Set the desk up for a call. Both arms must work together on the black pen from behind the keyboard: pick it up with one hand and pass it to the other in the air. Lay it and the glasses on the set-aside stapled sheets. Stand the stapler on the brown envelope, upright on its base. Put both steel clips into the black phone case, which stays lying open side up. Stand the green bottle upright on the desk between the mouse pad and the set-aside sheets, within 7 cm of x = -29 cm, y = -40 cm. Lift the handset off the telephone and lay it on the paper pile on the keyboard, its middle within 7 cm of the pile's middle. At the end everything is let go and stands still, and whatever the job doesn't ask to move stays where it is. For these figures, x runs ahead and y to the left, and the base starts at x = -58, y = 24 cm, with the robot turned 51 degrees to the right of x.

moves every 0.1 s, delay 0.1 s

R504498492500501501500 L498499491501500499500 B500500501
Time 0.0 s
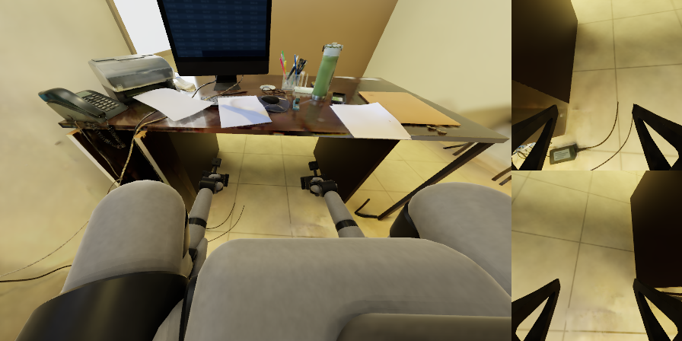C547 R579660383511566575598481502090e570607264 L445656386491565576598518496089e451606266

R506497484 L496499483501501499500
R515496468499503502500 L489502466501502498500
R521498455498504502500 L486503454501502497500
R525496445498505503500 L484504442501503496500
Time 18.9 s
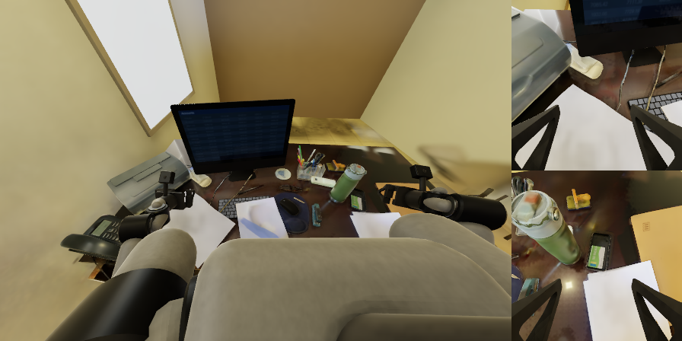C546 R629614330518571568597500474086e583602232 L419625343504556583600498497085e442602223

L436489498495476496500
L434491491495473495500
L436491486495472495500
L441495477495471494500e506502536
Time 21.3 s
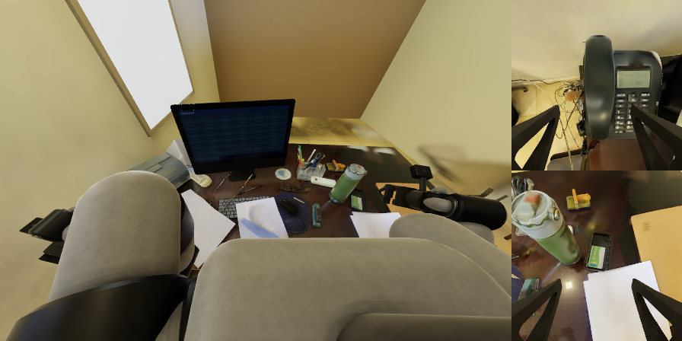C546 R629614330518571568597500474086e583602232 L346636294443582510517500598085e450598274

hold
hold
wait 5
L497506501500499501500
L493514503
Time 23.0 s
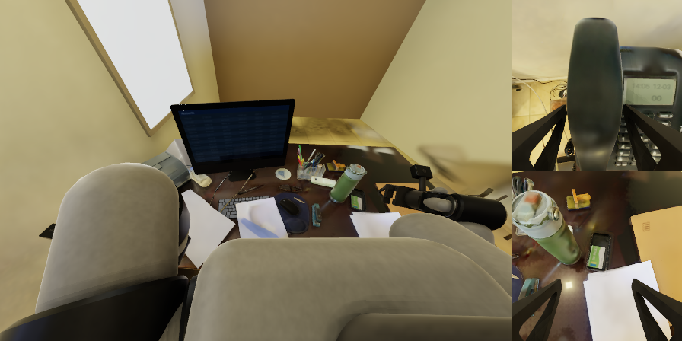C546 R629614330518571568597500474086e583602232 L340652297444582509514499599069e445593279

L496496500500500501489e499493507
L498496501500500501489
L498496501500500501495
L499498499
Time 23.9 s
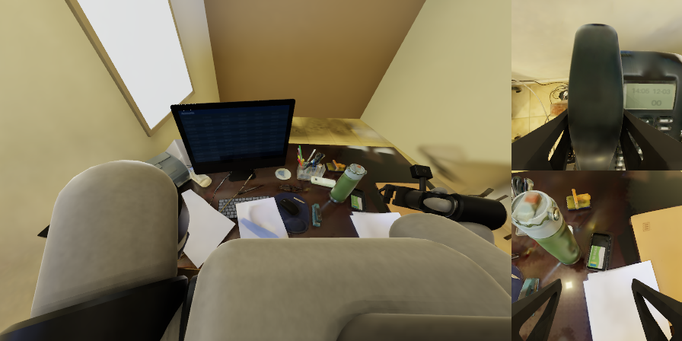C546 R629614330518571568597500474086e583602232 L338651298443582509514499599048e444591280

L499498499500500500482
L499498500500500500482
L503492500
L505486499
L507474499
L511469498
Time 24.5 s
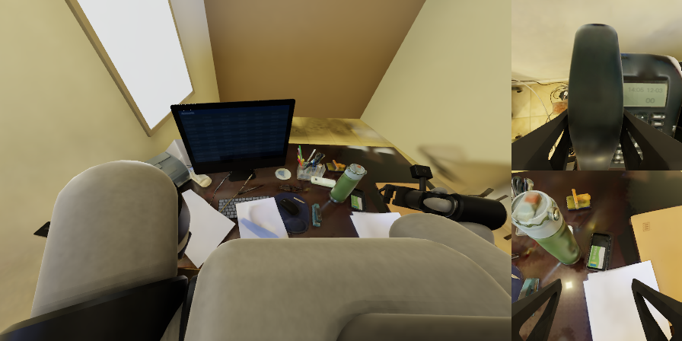C546 R629614330518571568597500474086e583602232 L339647298443581509514499599048e446592281

L511470498
L510474499
L508483499
L506487500
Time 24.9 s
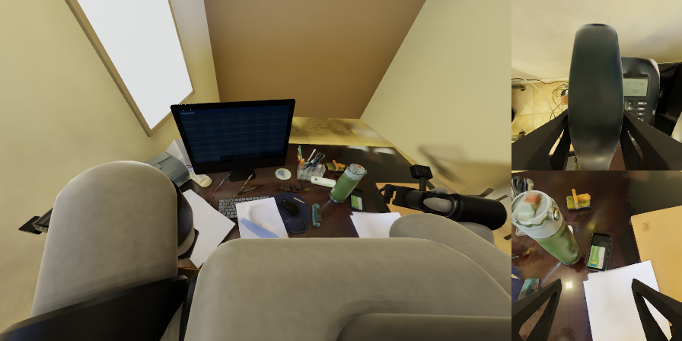C546 R629614330518571568597500474086e583602232 L343635296443581509514499599048e450593282

L503493501
L501497501e502497504
Le502497504
L501499503
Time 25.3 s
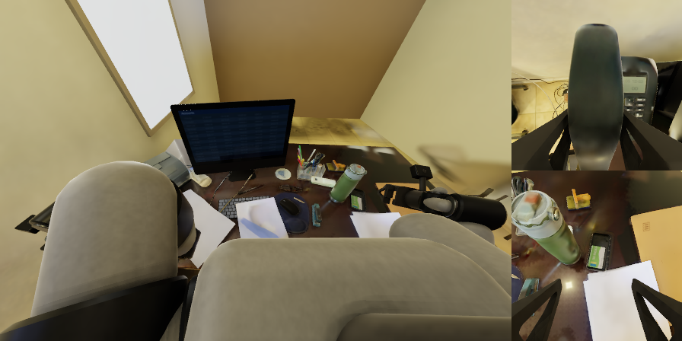C546 R629614330518571568597500474086e583602232 L344633296443582508514500599048e451593282

L500498503
L500499502
L500499502
L500498502
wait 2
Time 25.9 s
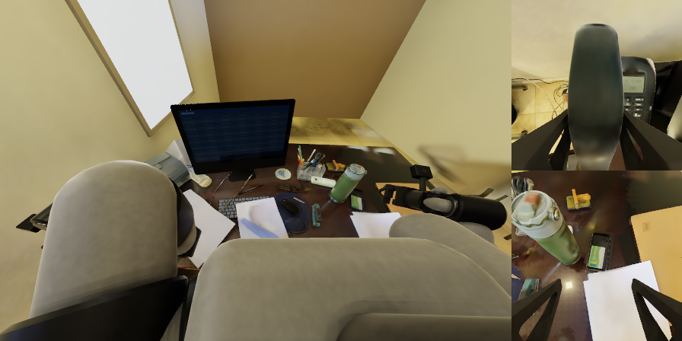C546 R629614330518571568597500474086e583602232 L345633296443582509514500599048e451593282

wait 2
L503492504500505501490
L506485509501510502490
L511475516501517503490
L516472517501522504490
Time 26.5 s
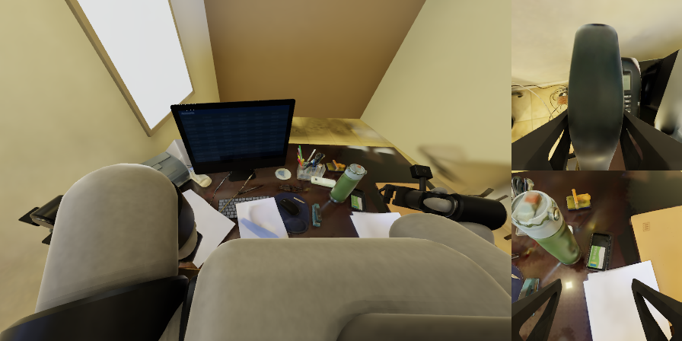C546 R629614330518571568597500474086e583602232 L347629301443580517525497597048e451596278

L520467522501528506490
L523465523501532507490
L528471525501533507490
L529476525501533507490
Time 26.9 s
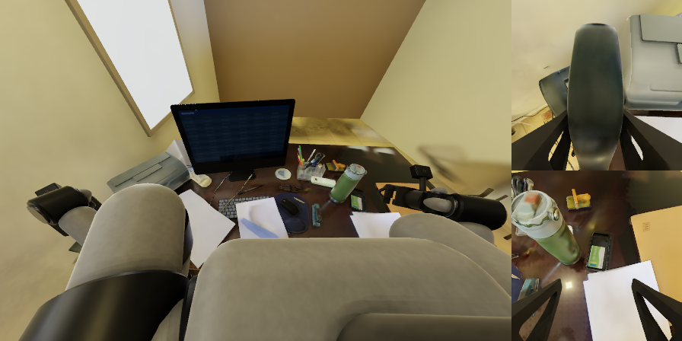C546 R629614330518571568597500474086e583602232 L357616314450575544563496578048e447603261

L537484531497529505490
L542486535494524504490
L549493539493521503490
L550498537492518503490
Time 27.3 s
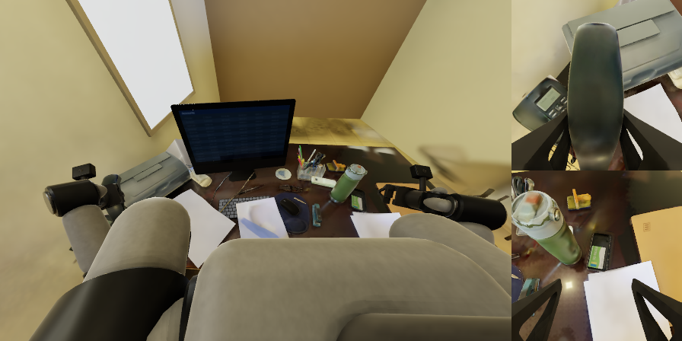C546 R629614330518571568597500474086e583602232 L373610328466574558588503547048e439603248

L552508535491516502490
L549513532492515503490
L550514528492515503490
L552514526493515503490
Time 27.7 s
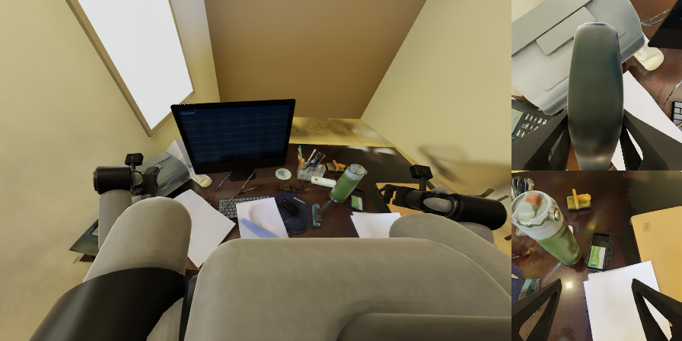C546 R629614330518571568597500474086e583602232 L396616343479580556597508524048e434600249

L553515520493515503490
L555515515493515503490
L556515509493514503490
L557515506494514502490
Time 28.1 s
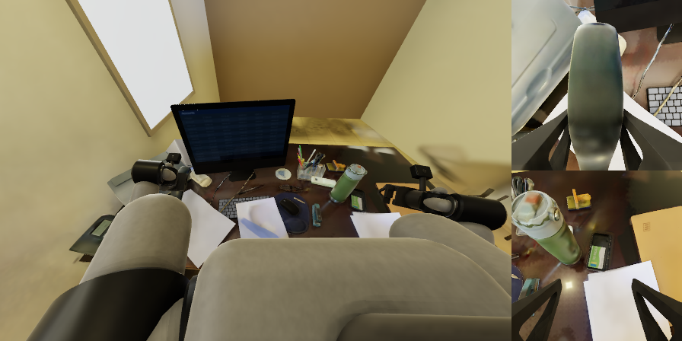C546 R629614330518571568597500474086e583602232 L420624350489585551599512501048e432599253

L557516501495515501490
L557516497495516501490
L557514493497518500490
L557513492498518499490
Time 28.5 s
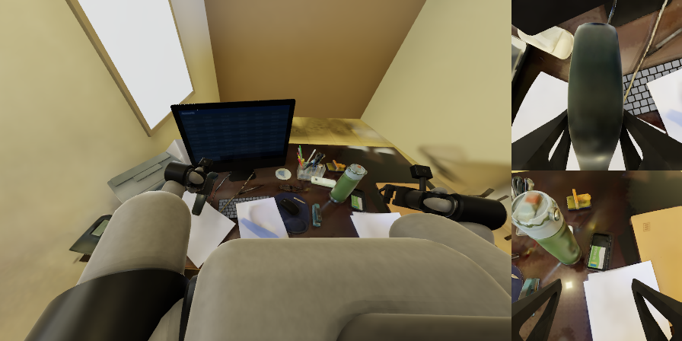C546 R629614330518571568597500474086e583602232 L446632350502589545597510476048e432598255

L556514488497518499490
L557515485497518499490e493491507
L554514483498517499490
L553515481498516499490
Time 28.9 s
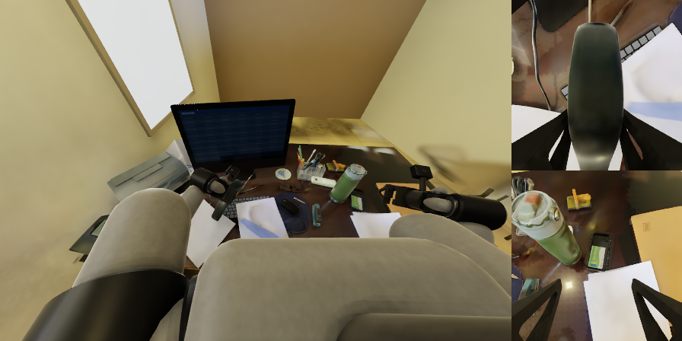C546 R629614330518571568597500474086e583602232 L472639344517590539587505451048e431596257

L552516479498515499490
L552514479498514499490
L548516480498513500490
L547519482498513499490
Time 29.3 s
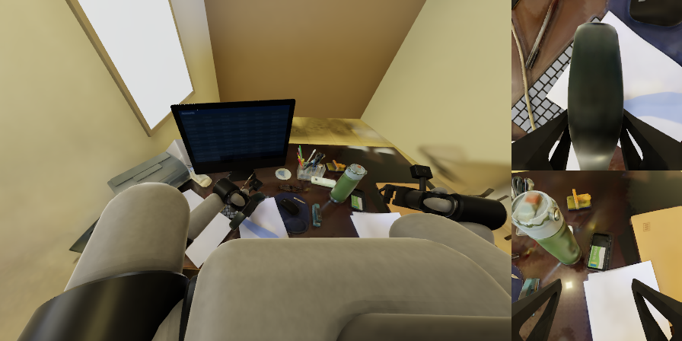C546 R629614330518571568597500474086e583602232 L495647334527592530574500432048e432595261

L531524488497507502490
L517526493496502505490
L507520499498500504490
L503514500
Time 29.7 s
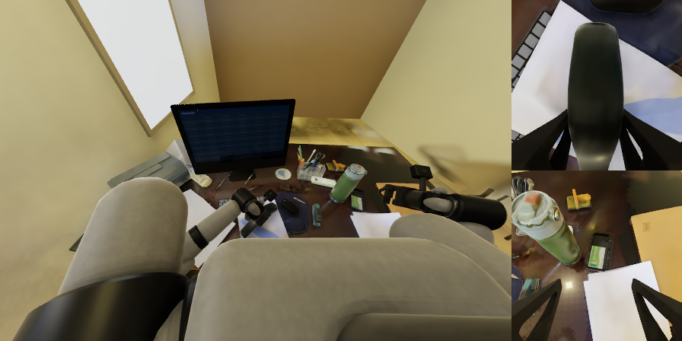C546 R629614330518571568597500474086e583602232 L506657328526594523567499426048e438596265

L501508501
L501505500
L500503499499500500526
L499503498499500500526
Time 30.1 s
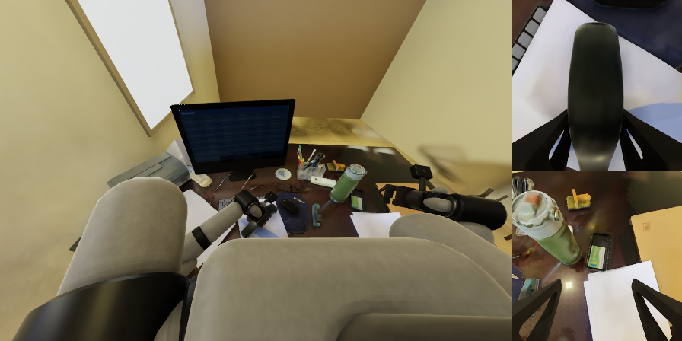C546 R629614330518571568597500474086e583602232 L506660329526594524568500426050e439597265

L500502498499500500520
L500501498
L499501498
L499501498
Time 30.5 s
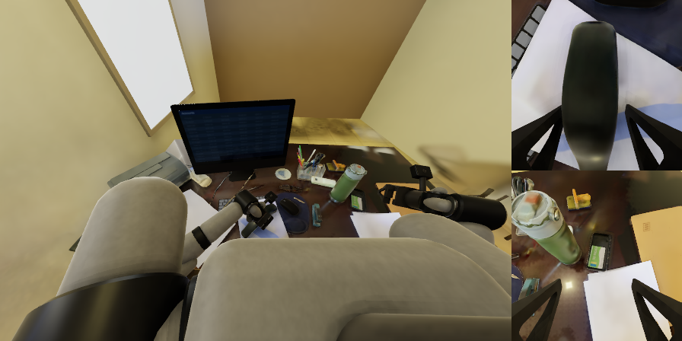C546 R629614330518571568597500474086e583602232 L506660329526594523568500426072e439597265

L499501498
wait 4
L500490501501500499500
L500480503503500498500
L499463509505500495500
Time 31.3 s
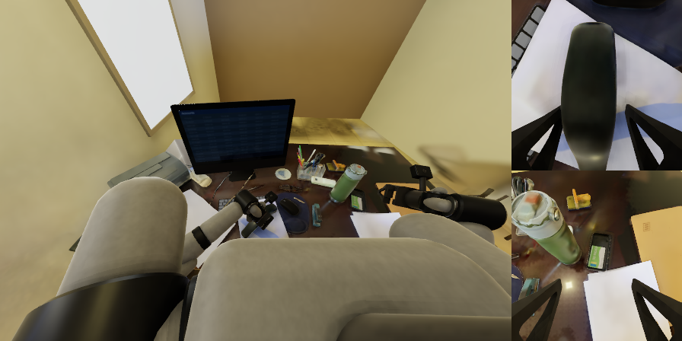C546 R629614330518571568597500474086e583602232 L507658329527593524567499426072e438596265

L492455511506500494500
L471464522503505499487
L455478530499510504487
L449489550499511508479
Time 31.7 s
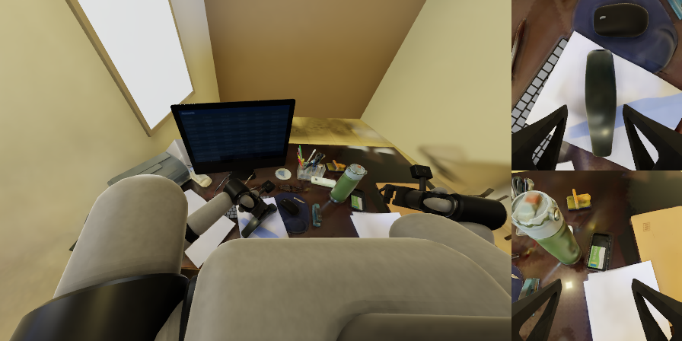C546 R629614330518571568597500474086e583602232 L502645334534591525563498422062e431590268

L458491560500512508487
L482499564500512507482
L501503567500511506489
L516517557501509502491
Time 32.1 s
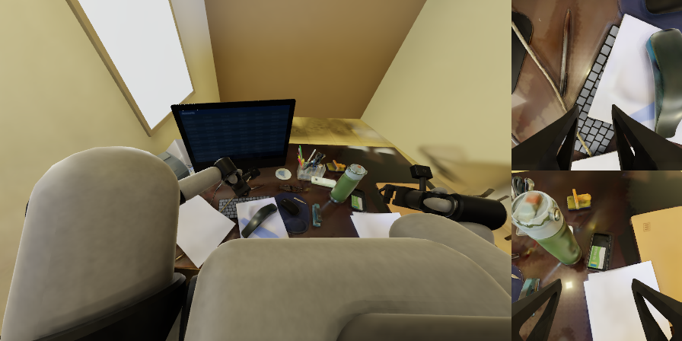C546 R629614330518571568597500474086e583602232 L486646358526595517550502414036e428572285

L519528546501506500500
L512534524
L508530512
L508518507
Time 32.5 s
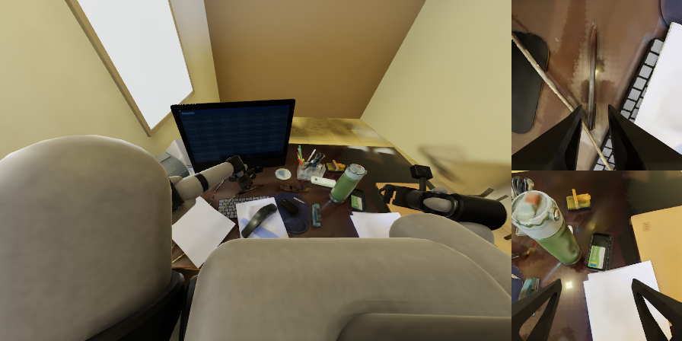C546 R629614330518571568597500474086e583602232 L489658374525595516544503410030e443573296

L505514502
L505509499
L504505500
L503501501
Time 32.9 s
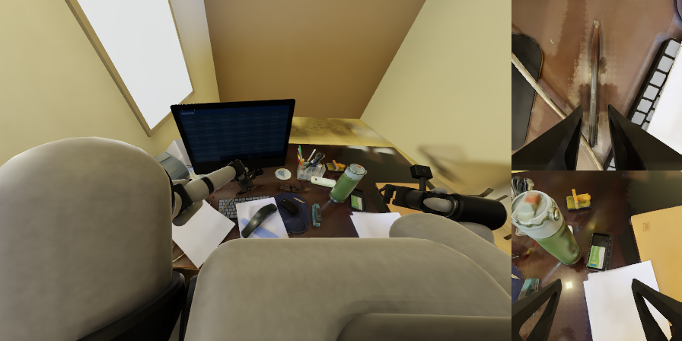C546 R629614330518571568597500474086e583602232 L490664375526595516544503410030e447575297

L503500501
L503499501
L502499500
L502499500
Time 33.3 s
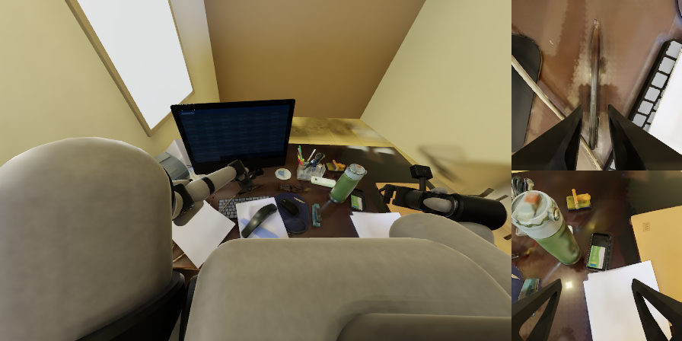C546 R629614330518571568597500474086e583602232 L490664375526595516544503410030e447575297

L502499500
L501499501
L501498501
hold
hold
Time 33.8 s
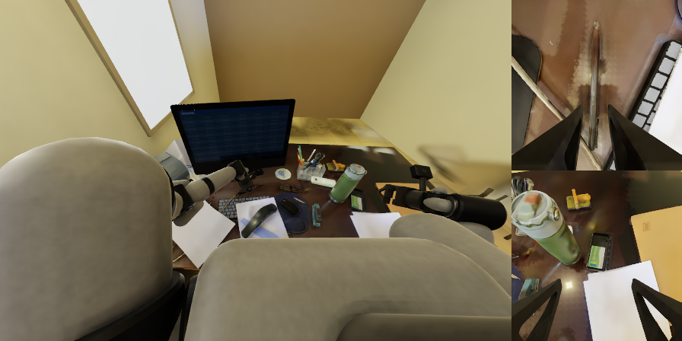C546 R629614330518571568597500474086e583602232 L491664375526595516544503410030e447576297

hold
L501503500
L502508500500501500500
L502509500
L501508499
L501504501
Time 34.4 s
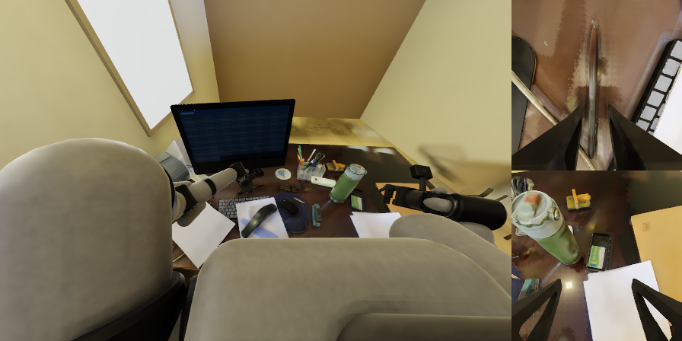C546 R629614330518571568597500474086e583602232 L491667375526595516543503410030e449577297

L501502501
L500501501501501500469
L500500500501501500469
L498500499500500501485
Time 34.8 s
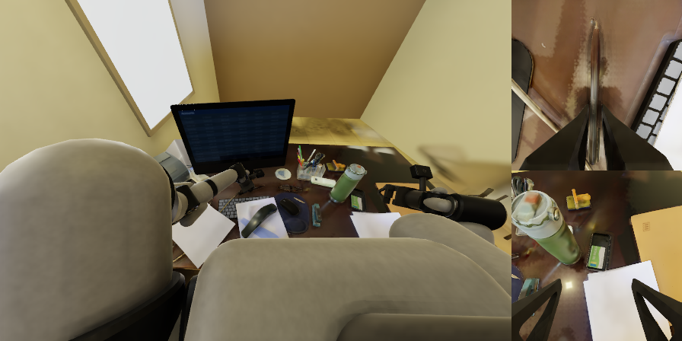C546 R629614330518571568597500474086e583602232 L492668375527595516543503410012e450577297

L498500499499500501490
L498500500500500500490
L499500500500500500490
L505495498
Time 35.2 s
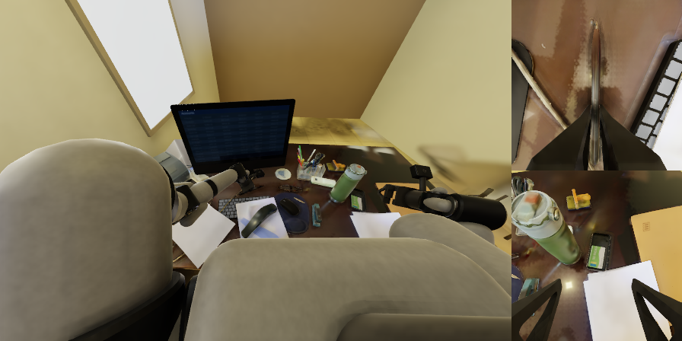C546 R629614330518571568597500474086e583602232 L492668375527595516543504410010e450577297

L511491497
L513474492502500501491
L509461488504501501491
L502460483508502503491
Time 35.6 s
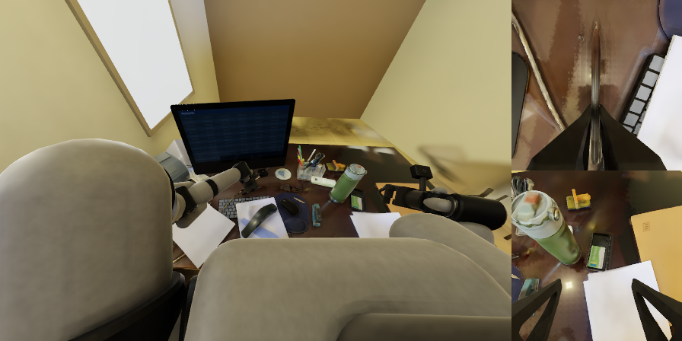C546 R629614330518571568597500474086e583602232 L498662371527595517542504409010e447577296

L492465481512501507491
L494477481509501506491
L498486484506501503491
L496494492503500502491
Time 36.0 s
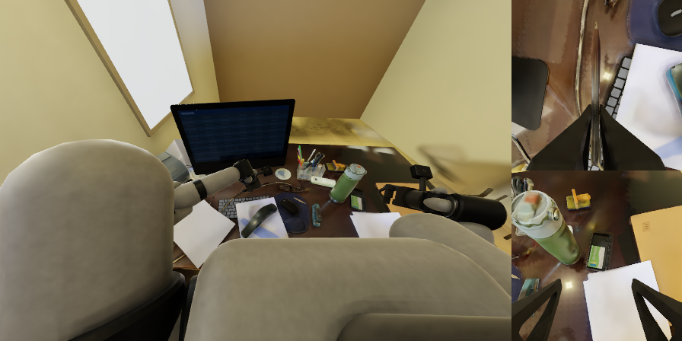C546 R629614330518571568597500474086e583602232 L498649366522593530539519410010e437574291

L497498496
hold
hold
R490500502500497504500 L505497496498498495491
R480500503501495507500 L510495493497496491491
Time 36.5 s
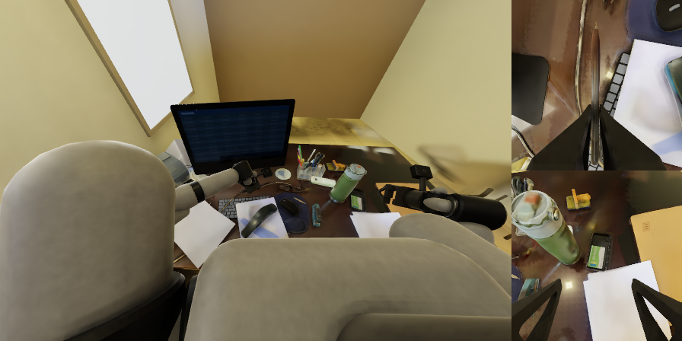C546 R629614330518571568597501474086e583602232 L497648364522593530540520410010e436575290

R464501506502490513490 L519491489495493484491
R452500508502487517490 L526488484494490478491
R441501508502485521487 L532487479492488474491
R434500510503483524492e501499500 L535489474490488471491
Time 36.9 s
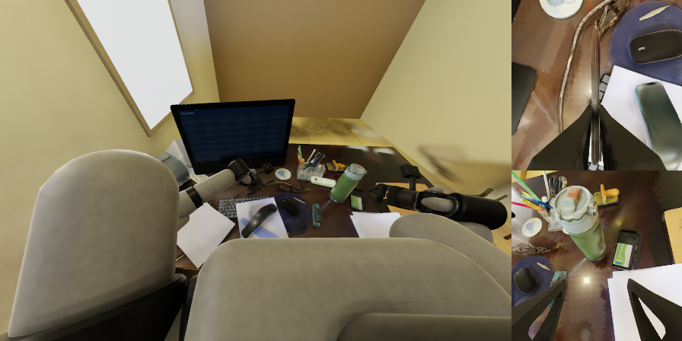C546 R614614333495571571597519488073e583602232 L506643360542587528553502415010e435582284

R430501511504482525487e503498499 L537487473490487469491
R438503509503484523492 L540485474490487469491
R438503508502484523488 L543483475491487468491
R434500509503483524492 L542482477491487468491
